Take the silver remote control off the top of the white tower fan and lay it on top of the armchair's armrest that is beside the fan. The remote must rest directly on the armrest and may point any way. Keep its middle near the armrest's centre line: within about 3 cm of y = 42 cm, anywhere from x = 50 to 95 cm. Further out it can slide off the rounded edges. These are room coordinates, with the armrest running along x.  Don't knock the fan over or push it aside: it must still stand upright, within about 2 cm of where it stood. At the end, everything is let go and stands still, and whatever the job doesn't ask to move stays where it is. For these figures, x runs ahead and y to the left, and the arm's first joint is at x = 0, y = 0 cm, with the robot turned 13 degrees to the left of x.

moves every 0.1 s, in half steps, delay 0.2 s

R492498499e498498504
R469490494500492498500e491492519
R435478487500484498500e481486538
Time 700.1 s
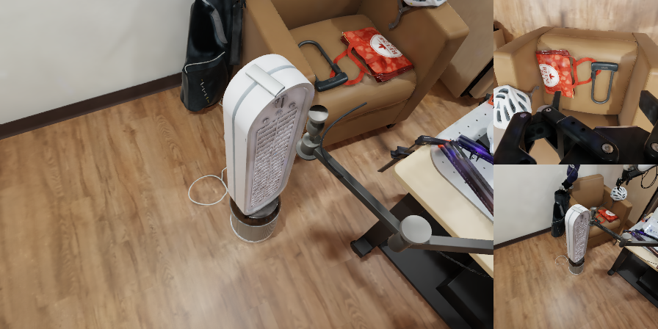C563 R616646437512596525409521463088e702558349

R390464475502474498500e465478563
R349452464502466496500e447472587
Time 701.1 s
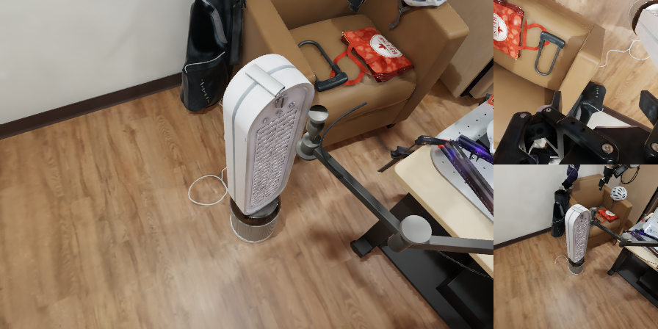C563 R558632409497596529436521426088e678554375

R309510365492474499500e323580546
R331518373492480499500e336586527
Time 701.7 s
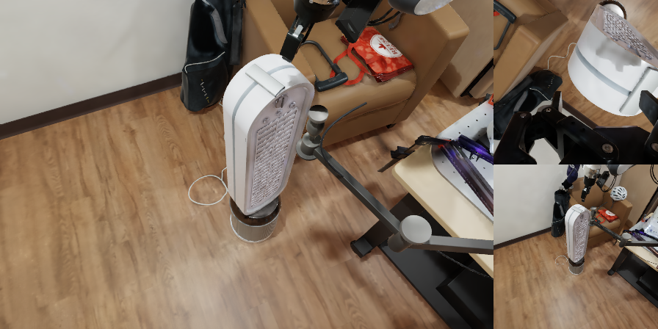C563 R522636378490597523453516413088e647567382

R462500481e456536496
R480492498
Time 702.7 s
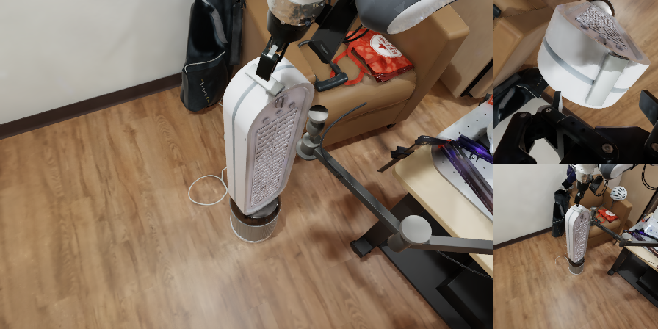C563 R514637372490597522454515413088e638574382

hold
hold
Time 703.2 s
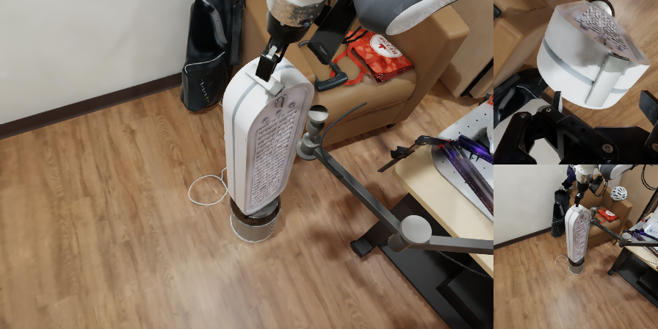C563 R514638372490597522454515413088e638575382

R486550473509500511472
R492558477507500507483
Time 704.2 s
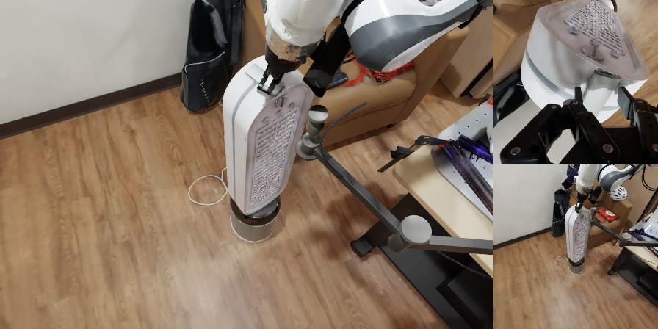C563 R512649368488596526453518414035e637575381

R501510508500500502468
R501510508500498502469
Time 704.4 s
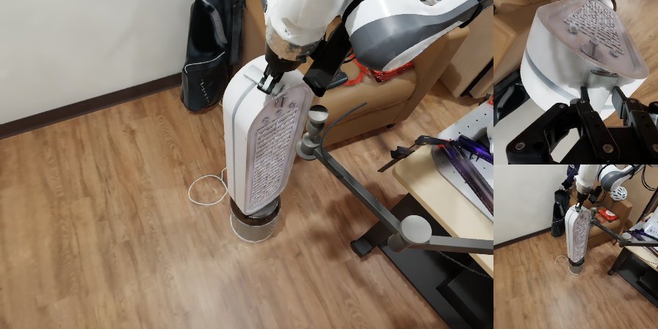C563 R512648368487596527453518414031e637575381

R503510508500498502469
R505510508
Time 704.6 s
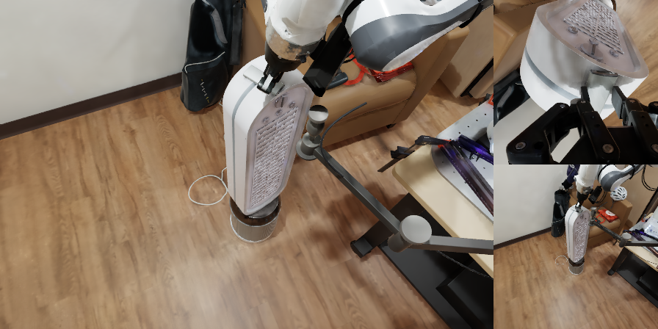C563 R512648368487595526452517414030e637575381

R507514507500500500473
R506516504500500498480
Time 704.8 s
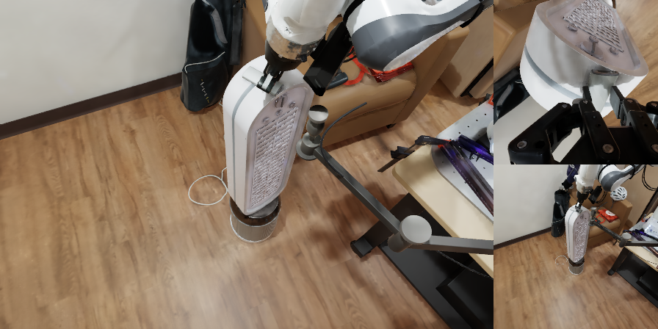C563 R512647368485595527452517414020e638575381

R500500500500500500487
R500500500500500500494
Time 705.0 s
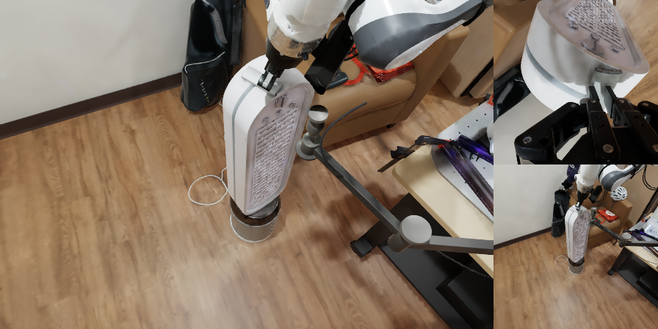C563 R511647368483595527453516413006e638574381

hold
R502500504
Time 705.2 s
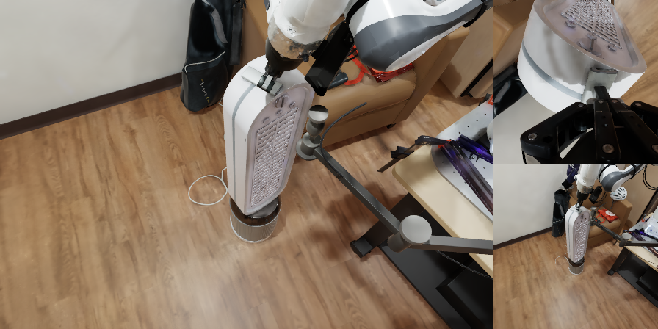C563 R511647368483595526453516413000e639574381

R502500504
R502498504
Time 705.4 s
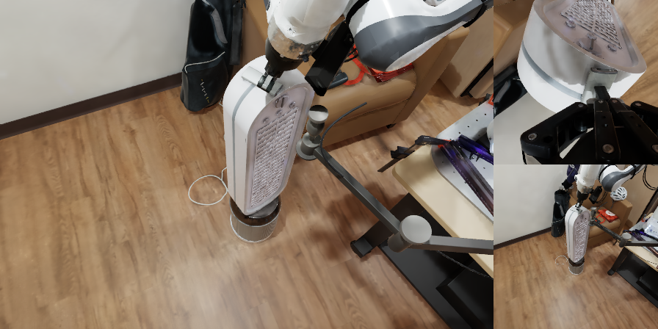C563 R511647368483595526453516413000e639574381

R504492506
R507484507
R513478515491510491540
R518472521483518483540
R520472528476524478540
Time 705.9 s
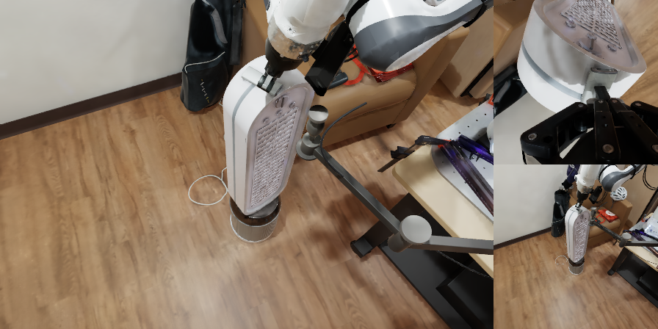C563 R511647368483595526453515413002e639574381

R514474525474524476540
R503478512474520478540
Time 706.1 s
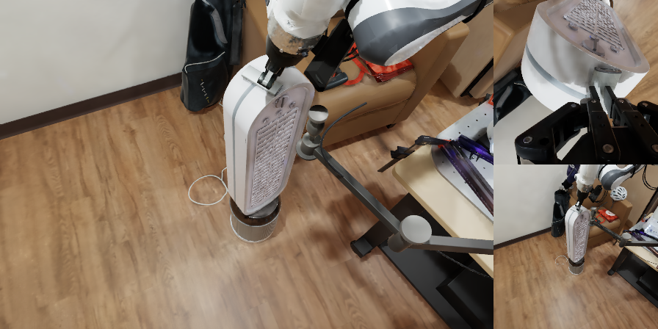C563 R513646371489597524448514416022e638574382

R496480494479512484540
R489482489479510486540
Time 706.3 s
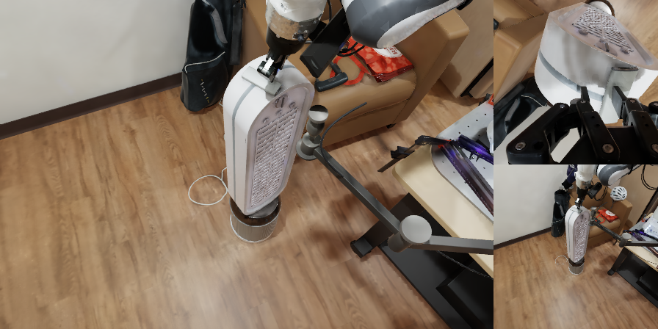C563 R515646375495598520443513419041e637576383

R489484487477512486537
R487482489475514484527
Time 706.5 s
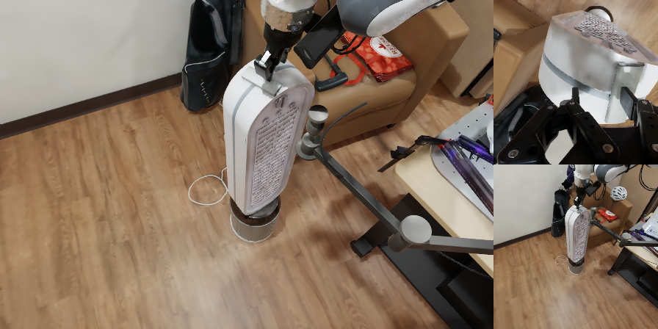C563 R515647376498599517441512420060e635578384

R487480489477512484518
R487480485481508489508
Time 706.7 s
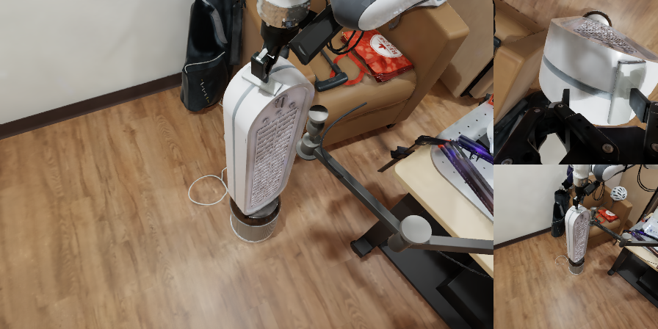C563 R515647377502599513439511422079e632581385

R488480479485504493500
R494480474490500495500
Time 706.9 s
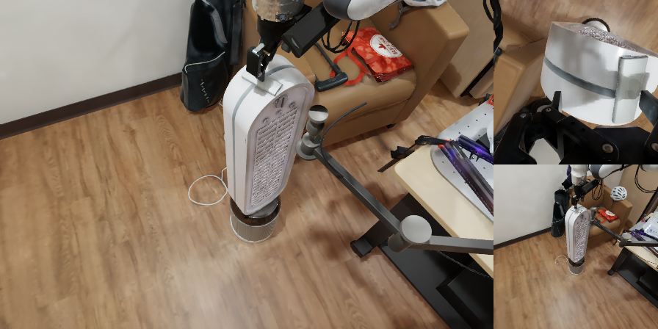C563 R514647378505599510437510423088e630583385

R498476472492500495500
R500474474492500497500
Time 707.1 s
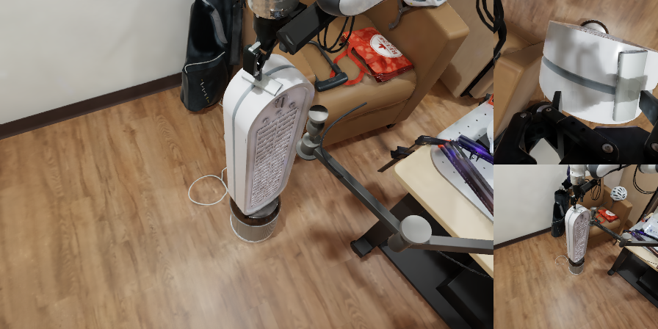C563 R513648378505600508436510424088e629585385

R500474476492500497500
R499474484494500498500
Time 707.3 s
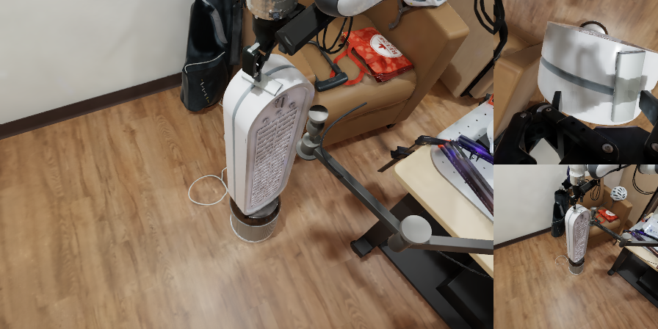C563 R513648377506600508436510424088e628586385

R496474494
R492476503
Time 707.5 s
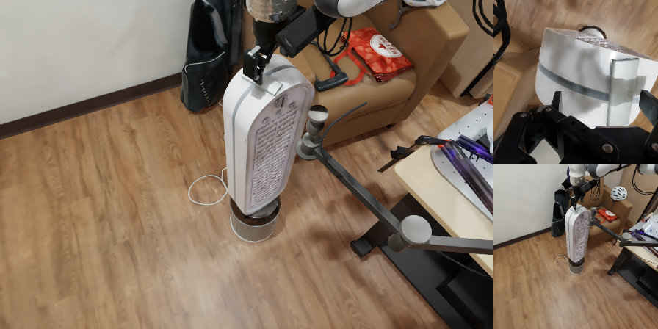C563 R514648375508600506437510423088e627587384

R493480507
R495488508
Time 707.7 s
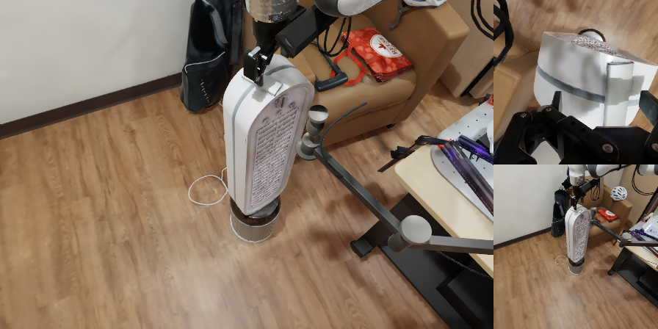C563 R514646374508600505436509423088e627587384

R498494504
hold
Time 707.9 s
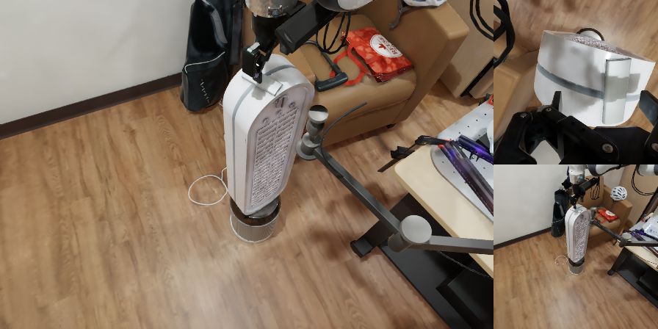C563 R513644375507600505436508424088e627588384

hold
hold
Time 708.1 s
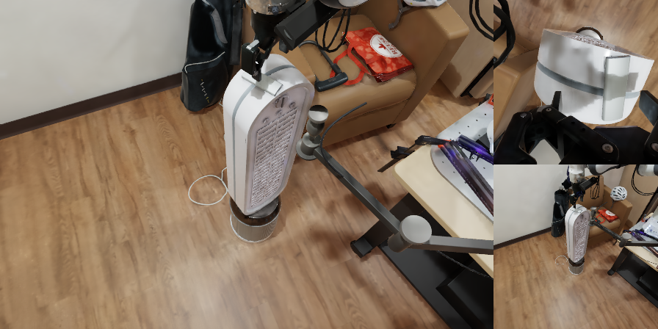C563 R513644375506600505436508423088e627588384

hold
R500516504502498498500
R500528506
R501534508504498496500
R500532506
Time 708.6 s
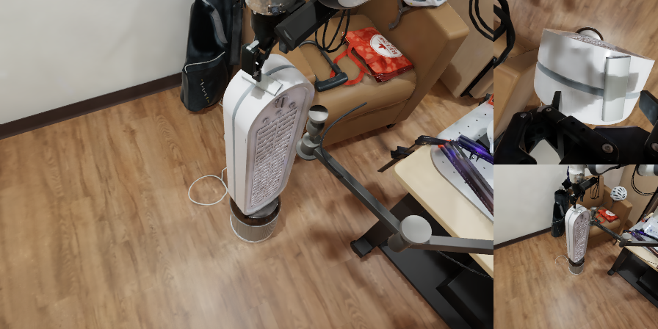C563 R513645375507600505437508423088e626588384

R500528506
R498522504
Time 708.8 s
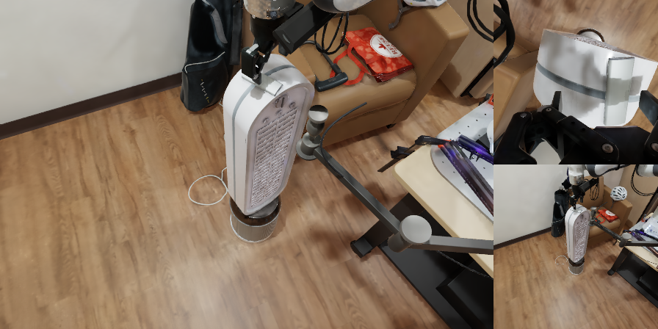C563 R513648375509600504437509423088e626589384

R498520504
R496518506
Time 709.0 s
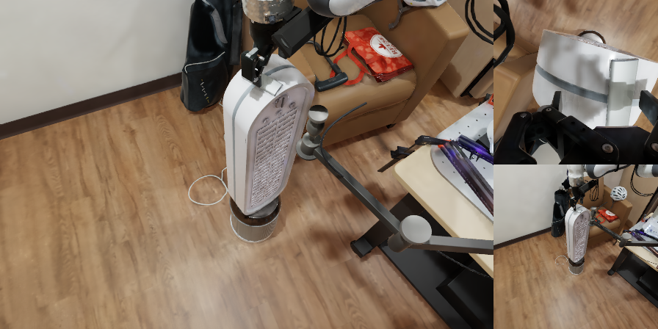C563 R513650375510599504437509423088e625590384

R494520506
R494520506
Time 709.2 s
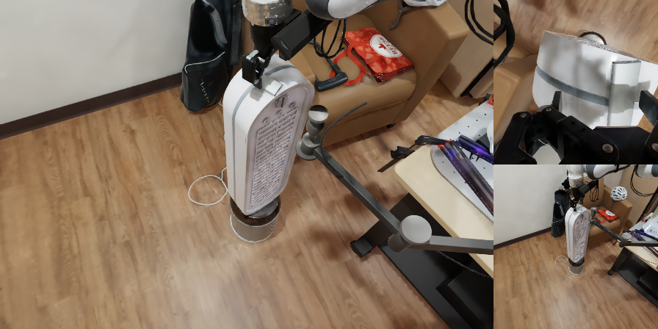C563 R514651375510599504437510423088e625590384

R494516506
R494510506
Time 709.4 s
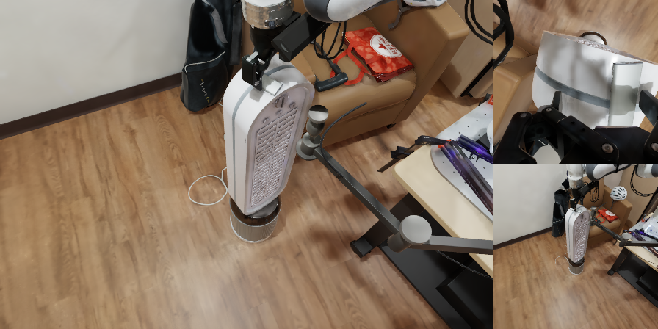C563 R514652375511599505437510423088e625590384

R494506506
R494502506
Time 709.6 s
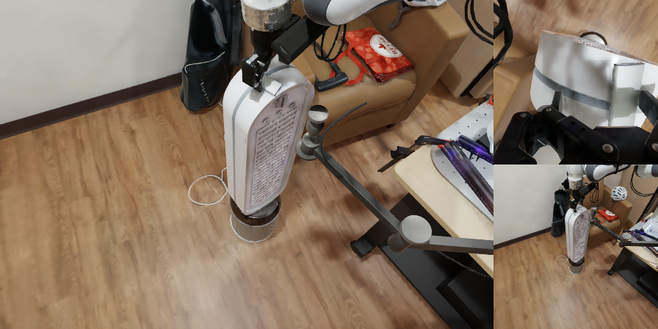C563 R514653375511599505438510423088e625590384

R494502506
R494502506
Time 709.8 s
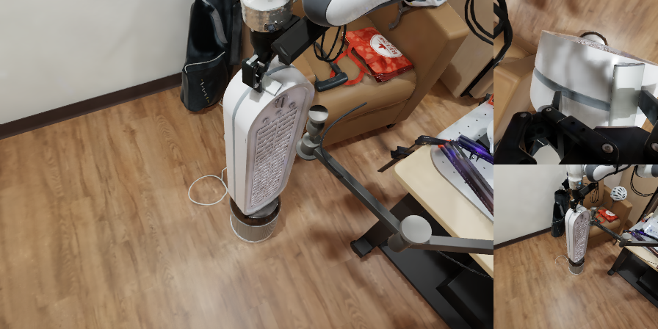C563 R514653375511599505438510423088e625590384

R499502508
R501498508
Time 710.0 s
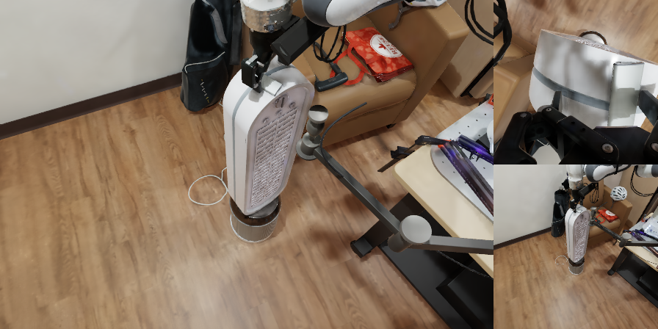C563 R513654375510599505438510422088e625590384

R504496506
R504494504
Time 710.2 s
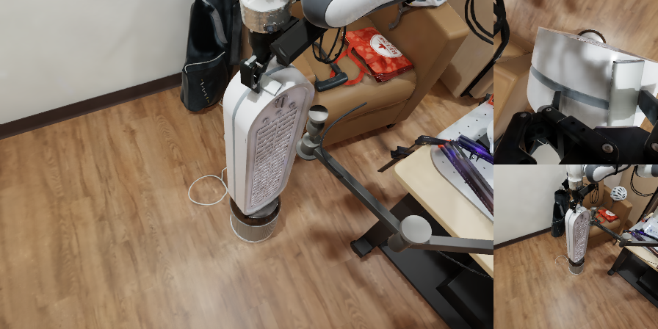C563 R512654376509599505438509422088e626590385

R504494500
R502496498
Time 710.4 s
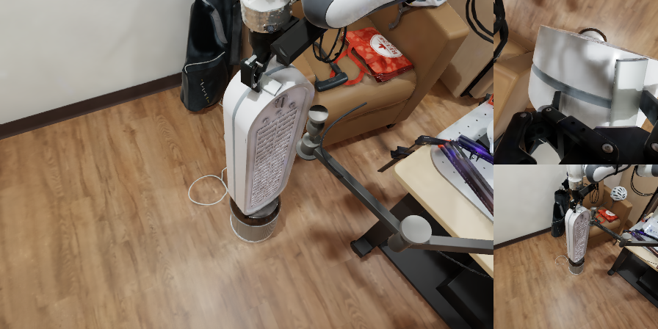C563 R513654376509599506438510422088e626589385

hold
hold
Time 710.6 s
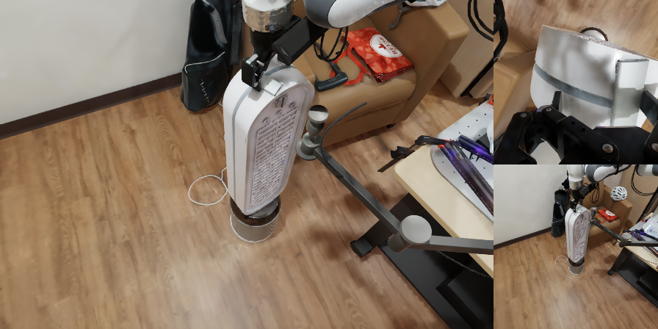C563 R513653376508599507438510422088e627588385

hold
hold
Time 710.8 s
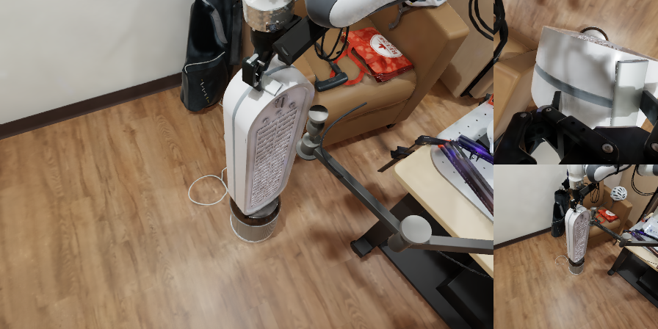C563 R513653376508599507438511423088e627588385

hold
hold
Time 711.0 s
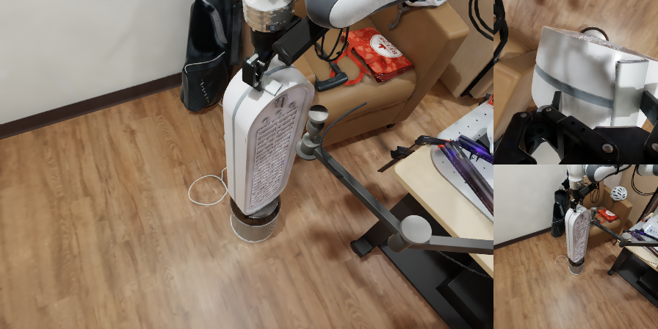C563 R513653376508599507437510423088e627588385

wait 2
R498500498
R498498500
R498494500498500500495
R498492500498500500495
R498490500500500500492
R498490500
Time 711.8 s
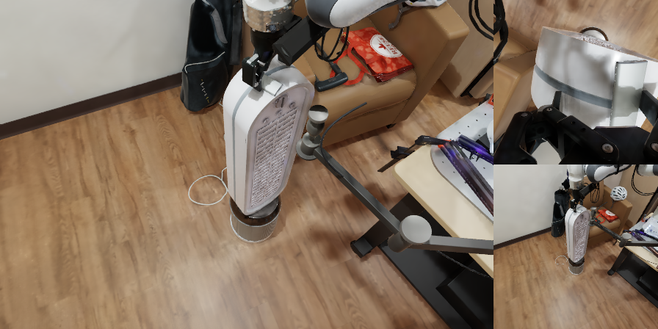C563 R513653376508599506437510423082e627588385

R498488500500500500492
R498488500500500498495
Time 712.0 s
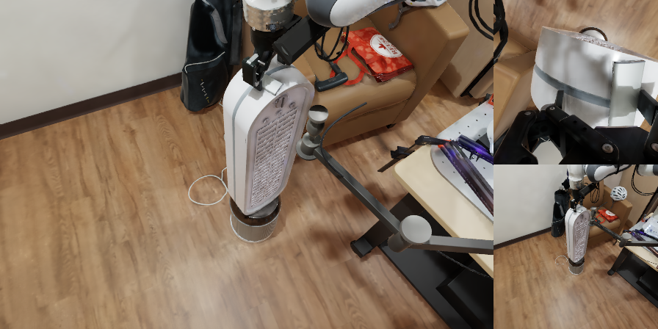C563 R513653376508599506437510423079e627588385

R500488502500500498490
R500486502500500498494
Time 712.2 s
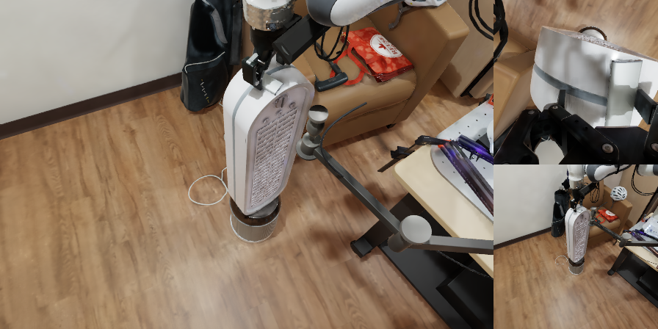C563 R513652376508600506437509423074e627588385

R502488500500500496489
R504488500500500496494
